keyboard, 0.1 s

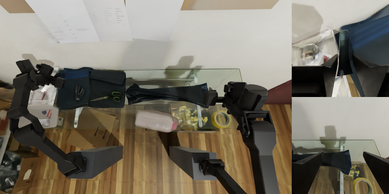R 313 576 213, 0 64 77, 100 1 0, 85. L -589 781 373, -6 87 50, 93 23 -28, 26. Camera 861, -2 95 30, 100 2 0

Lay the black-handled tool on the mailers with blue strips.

L> d14 f2 s6 q3 x26
